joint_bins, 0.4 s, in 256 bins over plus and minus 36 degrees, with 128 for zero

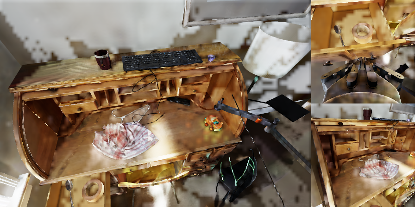R joints -132 -50 139 -200 -116 51, 284 348 101, 54 -7 -84, -14 -99 -1, 9. Camera 177 -14 1054, 66 -14 -74, -22 -98 -1

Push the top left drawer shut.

122 134 122 122 128 120 27
